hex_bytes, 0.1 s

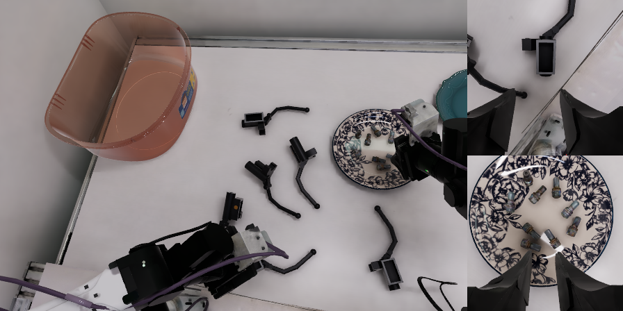R 241 794 338, -34 63 70, 90 0 44, 25. L -132 774 109, 46 86 23, 42 2 -91, 49. Camera 876, -15 90 42, 99 16 0

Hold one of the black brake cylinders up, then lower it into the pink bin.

7FF7FA80A8057FF7F8B7F7FB7FE8068008008006E8
